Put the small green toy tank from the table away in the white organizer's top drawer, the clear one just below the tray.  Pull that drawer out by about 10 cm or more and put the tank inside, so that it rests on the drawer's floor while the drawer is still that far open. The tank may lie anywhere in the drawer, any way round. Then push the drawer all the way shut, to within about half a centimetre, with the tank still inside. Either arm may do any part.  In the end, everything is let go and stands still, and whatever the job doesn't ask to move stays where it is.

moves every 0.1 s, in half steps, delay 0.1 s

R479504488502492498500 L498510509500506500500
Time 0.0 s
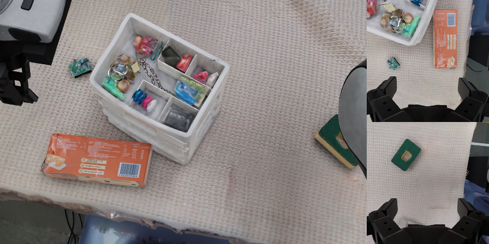C572 R571638294500600497486497401085e552554176 L449636317501600501481501402085e428552201

R458508476501484496500 L497520517500512498500
R439512463503478493500 L495532526498516498500
R439514462503478493500 L495534527498518498500
R442514465503478493500 L497530527498518498500
R440514467503476493500 L498530529497518496500
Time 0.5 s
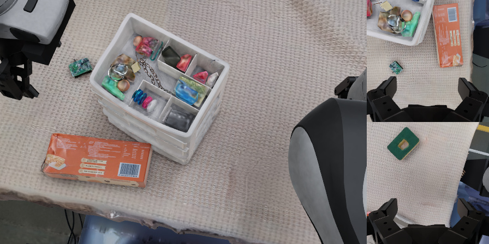C572 R558641286506600499503499400085e554558168 L449642322502600499468500405085e428550208

R438514468505476495500 L496532529497520496500
R440514467503478495500 L494532532500518498500
R441516471503478493500 L494534530500518498500
R438518476503476493500 L496536529498520498500
R441518480505478493500 L496534529498518498500
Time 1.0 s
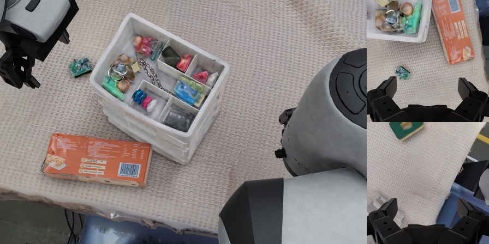C572 R542645279512599504526501403085e559564160 L447651329504600497452499412085e429546220

R441520480507478493500 L496534531498518498500
R439522482505476493500 L496536531499520496500
R444520485505478493500 L495536527497518496500
R445522491505478493500 L498538531497518496500
R440526496505476493500 L498538531497522496500
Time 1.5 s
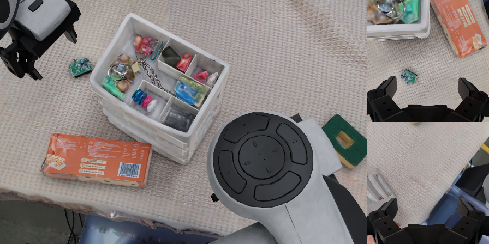C572 R528649274517598511546502411085e565565160 L446660336505600494438498422085e431545233

R442526496505480493500 L496536529499518496500
R445528501505480493500 L495542527500518498500
R442526506507476493500 L498542531500520498500
R446526507505478493500 L498540529497516496500
R448530515507480493500 L496542529497518496500
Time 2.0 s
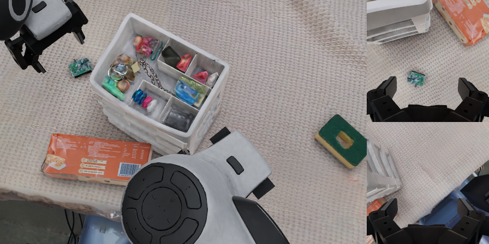C572 R513657274520596520564502423085e563559168 L445671343505600492425499434085e434546247

R448532523508478490500 L496542529497520496500
R447534521507480493500 L498542529498518498500
R453534528507482493500 L496546529498516498500
R454530536509480492500 L497542527500516498500
R454536534509480492500 L497542523499516496500
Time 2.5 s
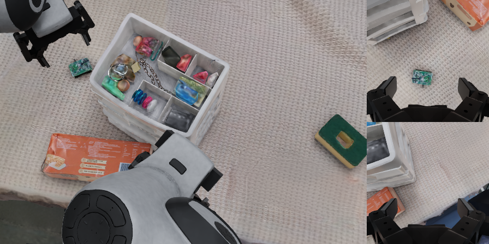C572 R501665280523593530577502437085e554552179 L444682350505599489415499448085e438549261

R470524523503490495500 L497530517500510498500
R480516522503492495500 L499520513500506498500
R480514522505490495500 L500516510500506498500
R478520523505492497500 L498522511500506498500
R483516518504494499500 L498520511
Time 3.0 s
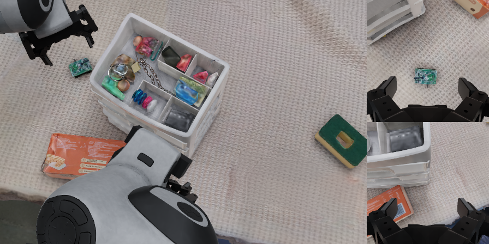C572 R495670286523590536583501444085e546549189 L443688353506599488411500454085e440551268

R487510515502494498500 L500512508500504500500
R488508511 L501508504
R490510510502498500500 L499512504
R490508512502496500500 L499512504500504500500
R492510510 L499512506
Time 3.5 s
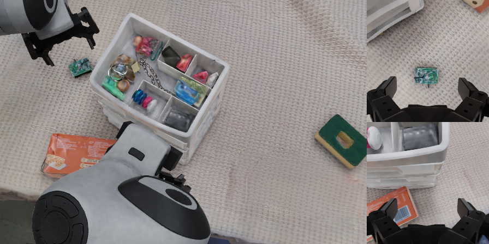C572 R492672289523589538585500448085e542548195 L443691354505599488410499457085e441553271

R490508510502498500500 L499510506
R491504508 L499508504
R496502503 L501504504
hold
hold
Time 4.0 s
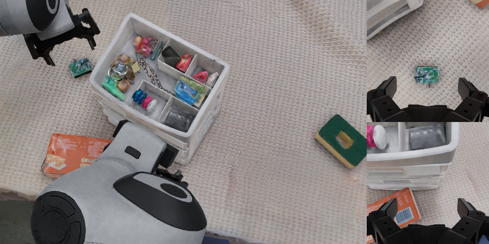C572 R491673290523589539586500448085e541548198 L443692355505599488410500457085e441554273

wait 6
R508512517 L498522502500502498491
R517522531 L497546505500502498491
R518526539 L495566507500500500488
R513518534 L500566508500500502494
R507508525 L503546505
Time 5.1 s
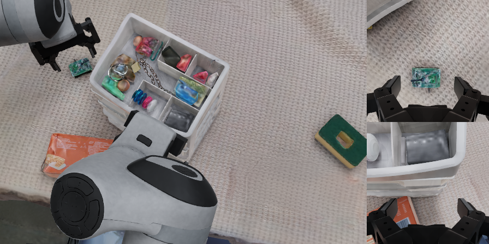C572 R495678297523589539586501448085e539547205 L443704356505599487409500458070e442558280

R510506520 L500534502
R510506520 L498522500
R510504518 L498520500
R504502511500500498465 L500512502500500500460
R501498504500500498465 L500504502500500500460
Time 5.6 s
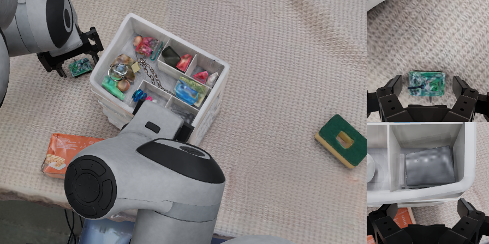C572 R497679301523589539586500449083e539547210 L443710356505599487409499458067e444562285

R498498498500500500468 L500498502500500500460
R500498500500500500476 L500498500500500500462
R500498500500500500485 L500498498500500500472
R500498500500500500485 L500498498500500500474
R500498500500500500485 L500498500500500500474
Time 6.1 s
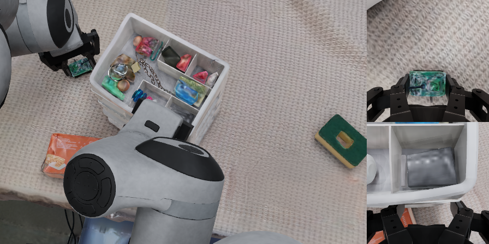C572 R497679301523589539586500449065e539547211 L443710356506599487409500458045e444562285

L500498500500500500474
hold
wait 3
R500500498 L500480500
R499500496 L500462500
R496500493 L499436496
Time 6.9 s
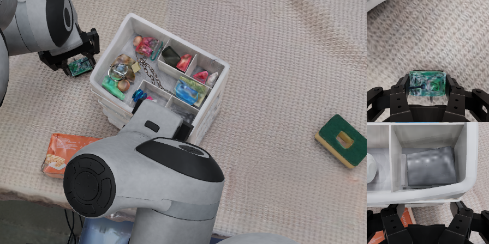C572 R497679300523589539586500449065e539547210 L443704356506599487409500458045e443559281

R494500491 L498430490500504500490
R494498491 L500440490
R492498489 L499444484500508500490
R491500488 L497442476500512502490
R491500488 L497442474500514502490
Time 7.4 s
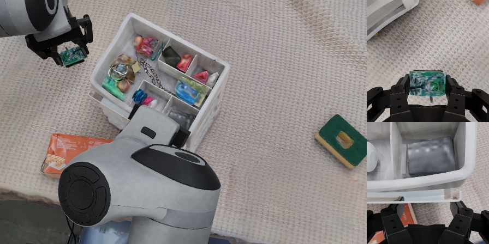C572 R495679298523589539586500449065e539547208 L442688352505599487406500465044e439552268

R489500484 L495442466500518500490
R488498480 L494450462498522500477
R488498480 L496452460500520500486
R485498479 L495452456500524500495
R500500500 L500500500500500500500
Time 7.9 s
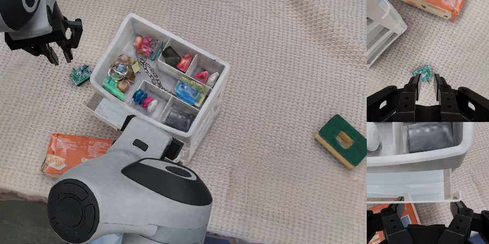C572 R493679293523589539586500449065e539547205 L441675343503599486402500481020e436547256

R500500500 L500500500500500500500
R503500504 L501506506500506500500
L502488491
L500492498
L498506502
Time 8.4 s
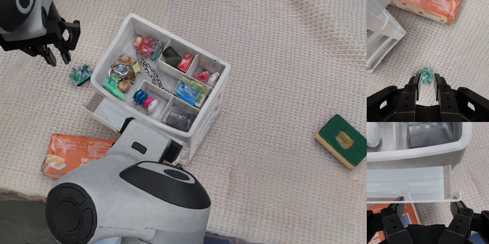C572 R493679293523589539586500449065e539547205 L441675344503599486402501483020e435546253

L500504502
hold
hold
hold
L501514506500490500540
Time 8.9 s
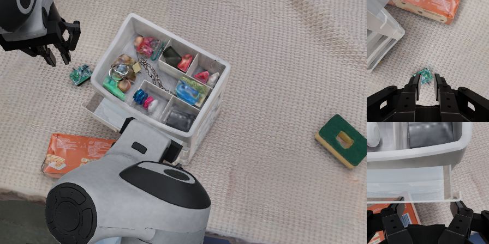C572 R493679293523589539586500449065e539547205 L441676344503599486402500482020e436547255

L502526510500482500540
L506544517500472500540
L506548519500466500540
L505530513502480500540
L504524511502482500536
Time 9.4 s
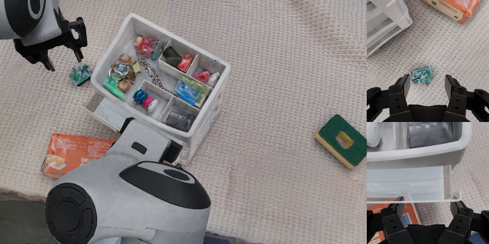C572 R493679293523589539586500449065e539547205 L442685347505599487408500462058e438549262

L506522511500478500527
L504532511500478500518
L504522509500488500509
L504512507502490500500
L503510505500488498500
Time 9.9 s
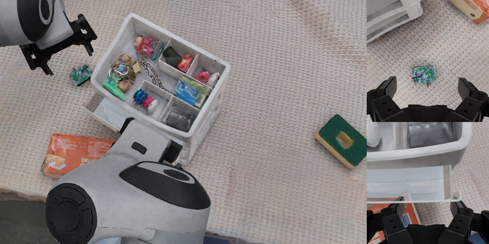C572 R493679293523589539586500449065e539547205 L443690349506599488415499448085e439551267

L502516508500488498500
L502518508500490500500
L502512508502492500500
L503510504502490500500
L503512505500490500500
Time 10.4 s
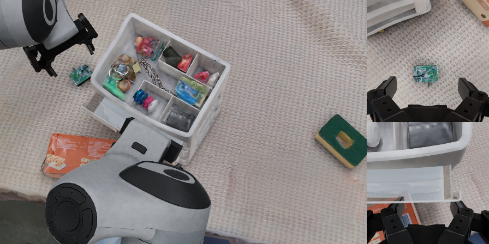C572 R493679293523589539586500449065e539547205 L444693350508599489421500439085e440552270

L501510504
L503504504
hold
hold
hold
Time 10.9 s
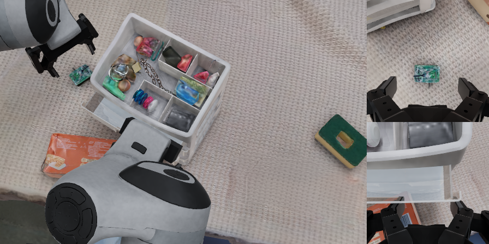C572 R493679293523589539586500449065e539547205 L444694351508599489421499438085e441553272

L500520500502500498490
L498540500500500498490
L496538501500500500493
L499532504500500500495
L501522506502500500495
L498530500500502500495
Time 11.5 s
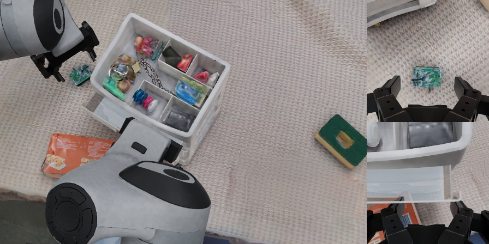C572 R493679293523589539586500449065e539547205 L444702351508599489422500438070e442556276

L496526503
L501516504
L499514504
L498518500
L498516502
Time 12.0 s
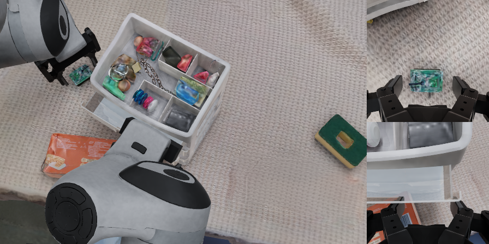C572 R493679293523589539586500449065e539547205 L443707351508599489421499439070e442558280

L500512502
L500514502
L500514502
L498508502502500500460
L498502502502500500460
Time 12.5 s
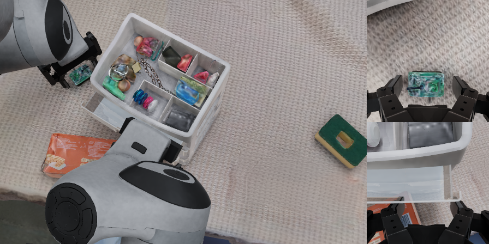C572 R493679293523589539586500449065e539547205 L444710351508599489421499439066e443560282

L498500500500500498460
L500500500500500498463
L500500500500500500472
L500500500500500500474
L500500500500500500474
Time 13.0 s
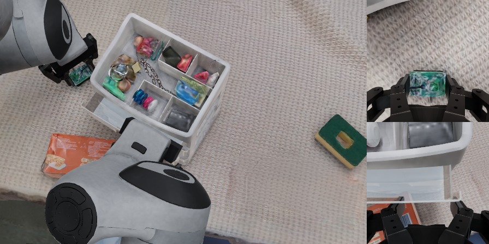C572 R493679293523589539586500449065e539547205 L444710351508599489421500439045e442558280

L500500500500500500474
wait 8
L500480500
L500460500
L497436496500502500490
L496428491498504500490
L498438488498506500490
R498500498 L499440484500512500490
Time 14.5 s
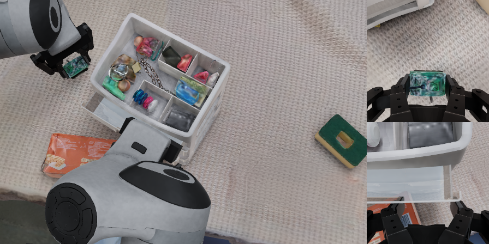C572 R493679293523589539586500449065e539547205 L443695350508599489419500441045e440553271

L498440478500516502490
R497500496 L497440474500516502490
R496500493 L495440468498522500490
R496500489 L494444462498530500490
R496500491 L494460469500522500490
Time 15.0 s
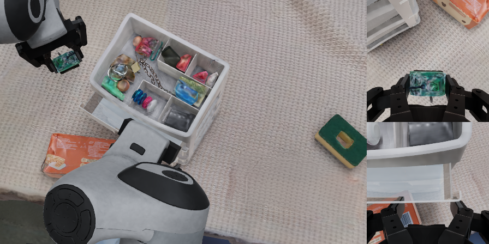C572 R492679292523589539586500449065e539547205 L442681344505599487409500458045e436548257

R496500491 L494460469500522500490
R495500487 L494462460500532500490
R489500478 L494452452500538500490
R489500476 L496450450500536498490
R488500474 L498462449498536500490
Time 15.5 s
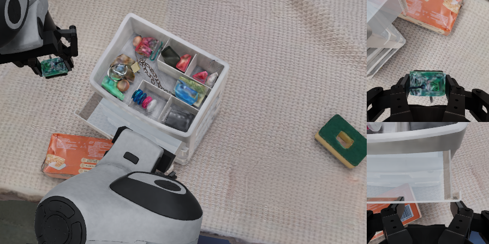C572 R489679288523589539586500449065e539547203 L441669334502599487401500485045e432545240

R488500474 L503464454500536500490
R487500474 L514464448500536500490
R489500476 L517464443500536498490
R490498480 L527472443500536500490
R490498480 L535476442500534500490
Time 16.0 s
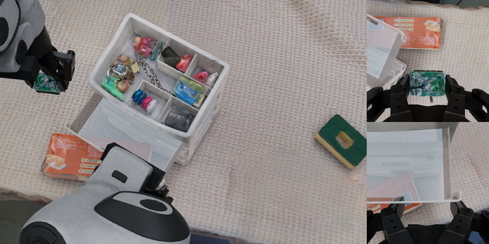C572 R486679282523589539586500449065e539548200 L444660321498599487402500518045e428546224

R495498487 L526486460498522500490
R498500490 L532492465500518500490
R498500492 L539496463500522500490
R496500491 L555494450500522500490
R496498491 L550494455500516498490
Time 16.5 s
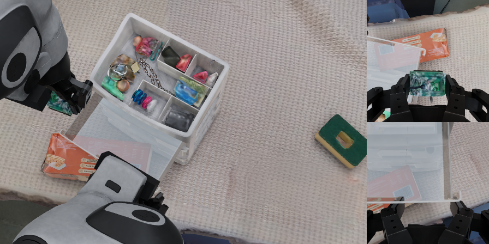C572 R484679279523589539586500449065e540548199 L454658310494599488408499539045e424548214

R498498492 L540500467500512498490
R499498494 L537504474498512498490
R501500496 L532502477500510498490
R502500498 L523500485500506498490
R501500496 L519502484500504500490
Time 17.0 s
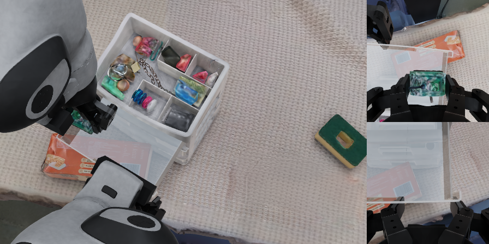C572 R483679278523589539586500449065e540548198 L463658304493599489412499547045e421550210

L518502486498504500490
R501498496 L516500489
R502498498 L514500489500504498490
R502498498e505498503 L514500489
R502500498 L516500489500504498490
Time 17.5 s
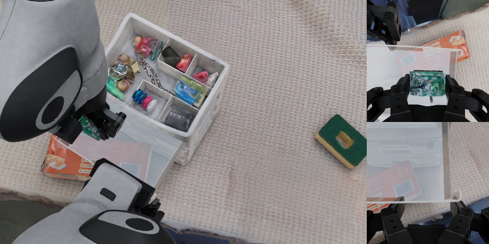C572 R483679277523589539586500449065e540548198 L466658302493599489413499550045e421550209

L512500491
L507500494
L504500497
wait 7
L504524497
L507548496
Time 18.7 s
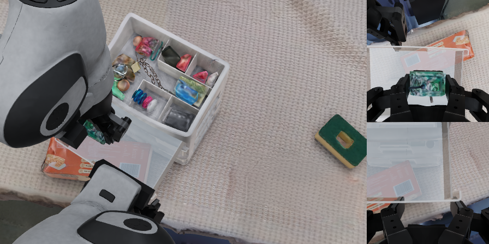C572 R483679277523589539586500449065e540548199 L468660300493599488414500551045e421550212

L508570498
L509574502
L505556503
L502540502
L500524502
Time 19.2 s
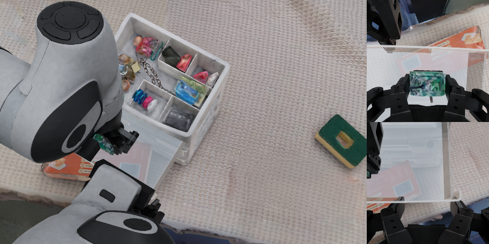C572 R483679277523589539586500449065e540548199 L469674300493599488414500551045e425547219

L500522502
L501514504500502500516
L501506504500502500516
L500498502500500500516
L500500500500500500510
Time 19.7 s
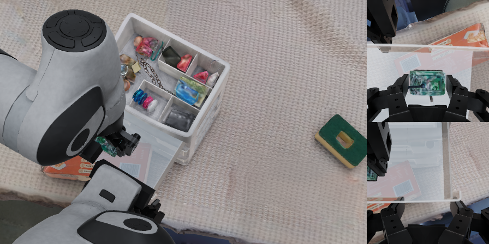C572 R483679277523589539586500449065e540548199 L469677300493599488414500551061e426546221

hold
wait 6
L498484500
L498466500
L498440500
L500426500
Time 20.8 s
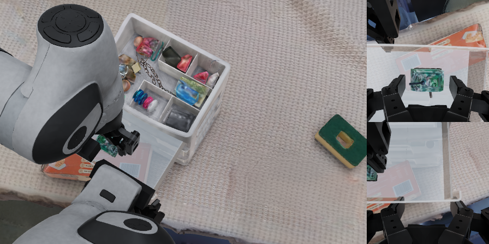C572 R483679277523589539586500449065e540548199 L469671300494599489414500551062e424548217

L500432500
L500442498
L500472498
L500492498
hold
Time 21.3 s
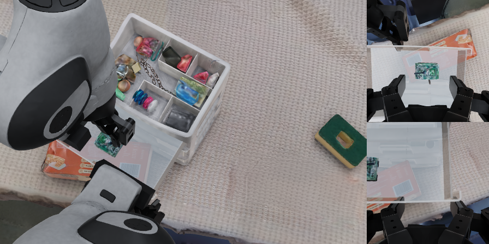C572 R483679277523589539586500449065e540548199 L469659300494599488414500551062e420550210

hold
hold
hold
L480494512
L456490523
R504500509 L435484532
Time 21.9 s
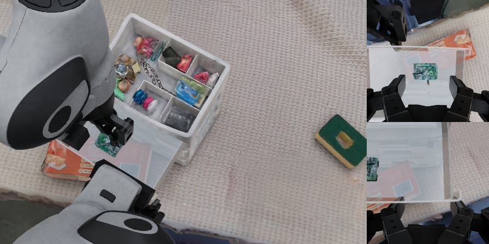C572 R483679277523589539586500449065e540548199 L465659302493599489414500551062e420550210

R510500518 L433484532
R515500525 L439484529
R522500536 L439486529
R528500547 L437486529
R532500555 L439486531
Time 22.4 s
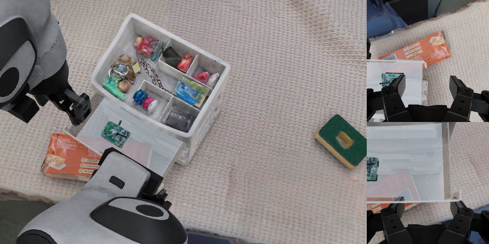C572 R488679284523589539586500448065e540548201 L449655310494599489414500551062e420550210

R532500557 L441486531
R533500559 L443488528
R523500544 L461492518e480500512
R517500535 L474494512e475502509
R514500528 L483494508
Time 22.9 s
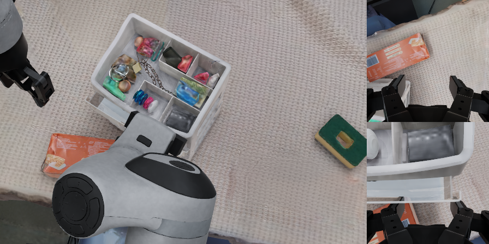C572 R495679296523589539586500448065e539547208 L437652316494599488414500551062e420550212

R516498529 L487496505
R514498528 L492498502
R504500511500498500520
R499500504500498500520 Le486502503
R498500502500498500520 Le486502501
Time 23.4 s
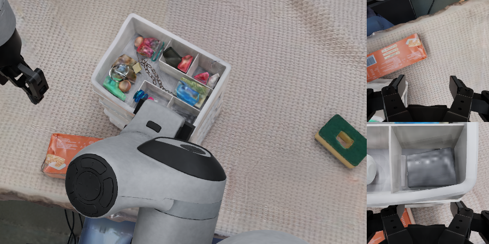C572 R497679301523589539586500448072e540547211 L435652317493599488414500551062e418550213

R500500500500500500513
hold
hold
hold
hold
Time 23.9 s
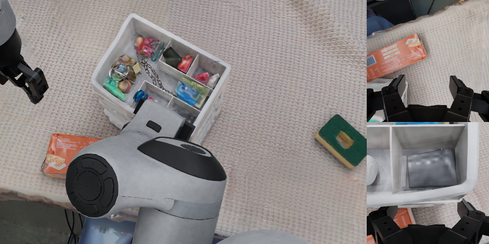C572 R497679301523589539586501448085e540547211 L435652317493599488414500551062e416550213

hold
hold
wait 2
R491496488
R483490475
R481482465
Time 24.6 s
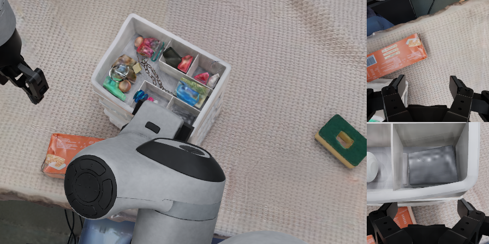C572 R495679299522590538586501449085e540547209 L435652317494599488414500551061e416550213

R486478470
R491482477 Le480504502
R492486483 Le476506503
R493488487
R494490489
